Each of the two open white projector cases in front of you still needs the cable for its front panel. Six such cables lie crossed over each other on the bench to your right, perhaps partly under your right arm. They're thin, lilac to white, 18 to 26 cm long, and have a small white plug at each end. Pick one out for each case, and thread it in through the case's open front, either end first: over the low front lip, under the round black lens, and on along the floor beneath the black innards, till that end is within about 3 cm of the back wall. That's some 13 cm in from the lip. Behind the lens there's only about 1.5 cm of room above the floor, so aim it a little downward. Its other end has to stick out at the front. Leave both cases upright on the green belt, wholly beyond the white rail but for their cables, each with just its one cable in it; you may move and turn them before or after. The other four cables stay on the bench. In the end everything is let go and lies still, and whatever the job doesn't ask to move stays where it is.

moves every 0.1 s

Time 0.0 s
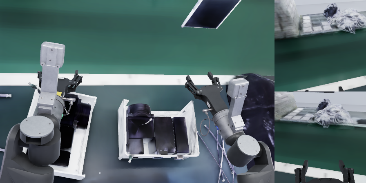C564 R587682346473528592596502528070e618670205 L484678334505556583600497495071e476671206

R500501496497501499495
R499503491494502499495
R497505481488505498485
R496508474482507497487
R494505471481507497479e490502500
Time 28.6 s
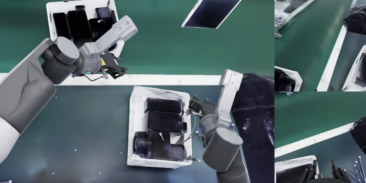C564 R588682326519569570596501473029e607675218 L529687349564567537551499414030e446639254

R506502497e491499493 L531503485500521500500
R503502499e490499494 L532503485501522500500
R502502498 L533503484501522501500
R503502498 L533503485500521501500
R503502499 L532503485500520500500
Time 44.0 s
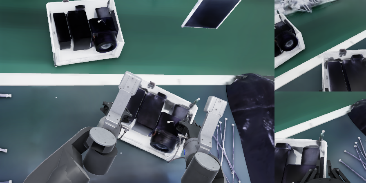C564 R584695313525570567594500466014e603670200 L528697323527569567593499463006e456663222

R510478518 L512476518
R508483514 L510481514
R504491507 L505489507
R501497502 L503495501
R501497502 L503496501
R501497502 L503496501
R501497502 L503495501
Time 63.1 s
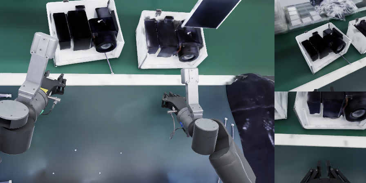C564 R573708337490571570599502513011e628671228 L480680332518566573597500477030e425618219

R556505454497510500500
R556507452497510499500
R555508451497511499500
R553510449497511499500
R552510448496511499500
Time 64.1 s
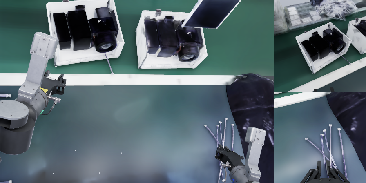C564 R620713296514576564598501478011e644644184 L480680332518566573597500477030e425618219

R516504481498503500500
R507502491
R503501496
hold
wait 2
R500506497
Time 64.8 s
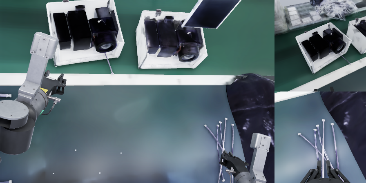C564 R623714293515576563597501476011e644640180 L480680332518566573597500477030e425618219

R500511495
R499514493
R499511494
R499507496
R500506497
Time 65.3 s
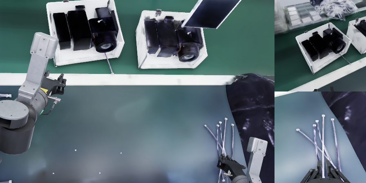C564 R623718291515576563597501476011e644640180 L480680332518566573597500477030e425618219

R500507497
R500509497
R499509498
R499506499
R499502501500501499489
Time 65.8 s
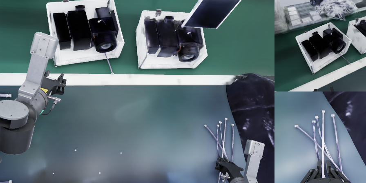C564 R623721290515576563597501476008e644640180 L480680332518566573597500477030e425618219

R500501501500501499489
R499501501500500500495
hold
hold
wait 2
R501495502
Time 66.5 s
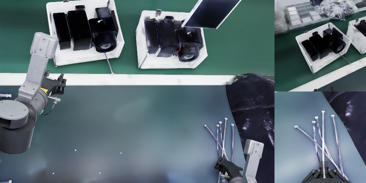C564 R623721290516576562597500475002e644641181 L480680332518566573597500477030e425618219

R502490504
R498478515501497500499
R494470523501495500499
R482466541502489500499
R471468554502484500499
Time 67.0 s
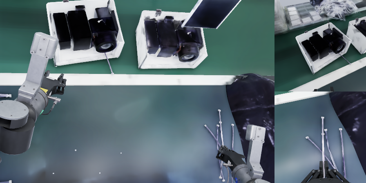C564 R617711300508578563599501486002e646645188 L480680332518566573597500477030e425618219

R466474562503482499499
R464481562503482500499
R468488552502484500499
R475489544503487500499
R482493529502491500499
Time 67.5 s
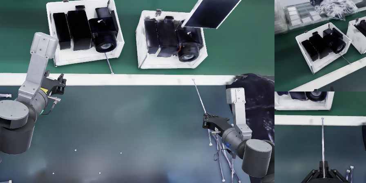C564 R602705323491576564599501513002e650656212 L480680332518566573597500477030e425618219

R489495519501494500499
R494498509
R499499504
hold
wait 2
R499502506
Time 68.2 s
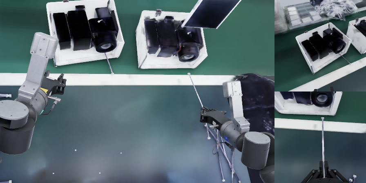C564 R600704327488576564599501517002e650658218 L480680332518566573597500477030e425618219

R498503513499501499499
R497505523498501499499
R494504530e493509533
R495503532499500500499e496505534
R496502531
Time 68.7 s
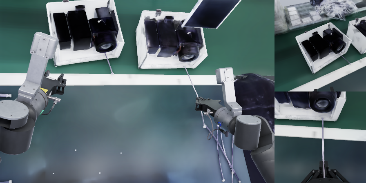C564 R598707338490578562599500517002e647661229 L480680332518566573597500477030e425618219

R497504529
R495508527
R495509527
R495508527e496498526
R495507528e497497525
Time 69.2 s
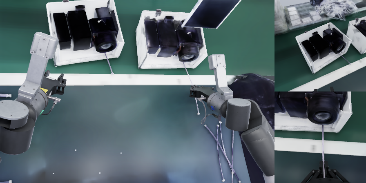C564 R596712351490578561599500517002e643662241 L480680332518566573597500477030e425618219

R497506528502500500499
R496505529504501501499
R494506528505500501499
R494506527505500501499
R495506526505500501499
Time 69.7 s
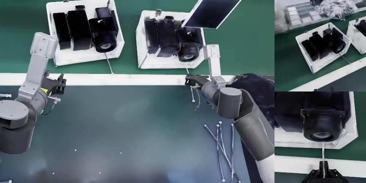C564 R594715364489574567599500517002e640661250 L480680332518566573597500477030e425618219

R495504522504500501499
R496504518503500501499
R497502514
R497501509502500501499
R497500505502500501514
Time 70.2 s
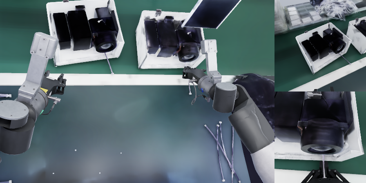C564 R593717371488571570599500517003e638661254 L480680332518566573597500477030e425618219

R498501501501500500510
R498500500500500500507
R498500501
hold
hold
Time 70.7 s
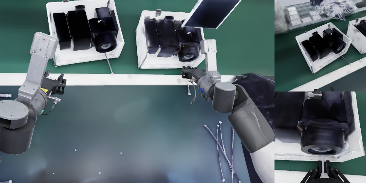C564 R593717372488571570599500517011e638661253 L480680332518566573597500477030e425618219

R499495497
R500491494
R504482479501500500507
R507477466502501500507
R509476451503500500522
